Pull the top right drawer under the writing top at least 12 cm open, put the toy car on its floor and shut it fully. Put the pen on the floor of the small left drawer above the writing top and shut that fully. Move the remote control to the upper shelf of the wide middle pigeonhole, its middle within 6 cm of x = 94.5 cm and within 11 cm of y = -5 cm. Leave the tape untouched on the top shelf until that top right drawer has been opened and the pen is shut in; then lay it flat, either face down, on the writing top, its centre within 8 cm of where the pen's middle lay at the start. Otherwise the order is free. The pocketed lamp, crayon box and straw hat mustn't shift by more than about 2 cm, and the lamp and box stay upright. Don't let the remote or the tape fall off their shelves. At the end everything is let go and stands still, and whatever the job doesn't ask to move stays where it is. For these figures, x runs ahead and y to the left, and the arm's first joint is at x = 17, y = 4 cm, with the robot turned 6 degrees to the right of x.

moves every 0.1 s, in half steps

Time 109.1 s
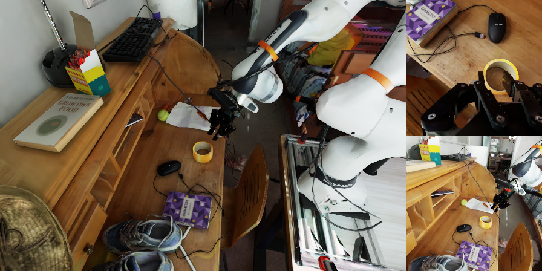C546 R508645393452583471449500586035e612509390

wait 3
R496500499
R496500499
R496500499
R496500499
R496500499
R496500499
R496500499
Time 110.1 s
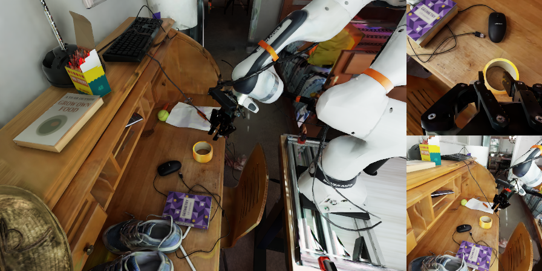C546 R508645393452583471449500586035e613509390

hold
hold
hold
R499500504
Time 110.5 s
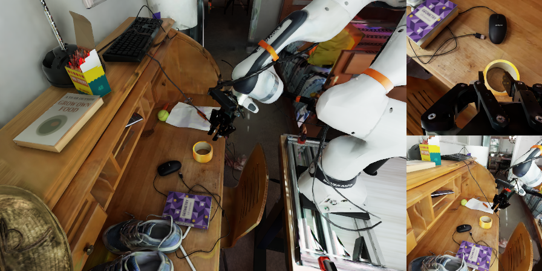C546 R508645392451582471449501586035e613509390

R499500504
R499500504
hold
hold
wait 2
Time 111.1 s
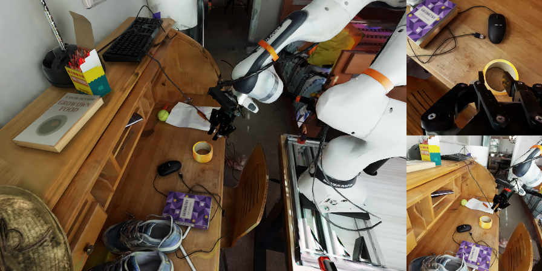C546 R508645393451582471449500586035e613509390

hold
hold
hold
hold
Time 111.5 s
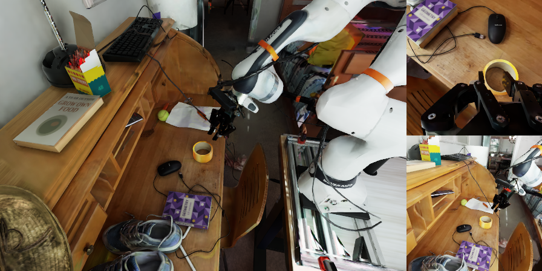C546 R508645393451582471449500586035e613509390

hold
